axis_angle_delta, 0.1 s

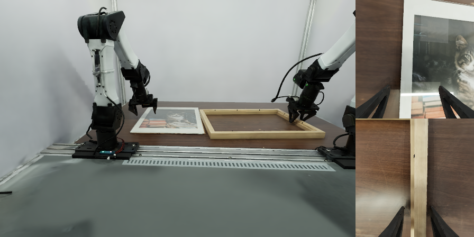R 305 -372 21, 34 2 -94, 9 -100 1, 47. L 350 348 33, 46 -8 -89, 4 -99 11, 92. Camera -560 130 303, 95 6 -31, 6 -100 0

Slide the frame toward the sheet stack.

right position: 0.0 -0.2 -0.2; rotation: -0.77 0.43 -0.46 0.7; gripper: 4.2
left position: 0.0 0.0 0.0; rotation: 0.13 0.60 0.79 0.1; gripper: 9.3
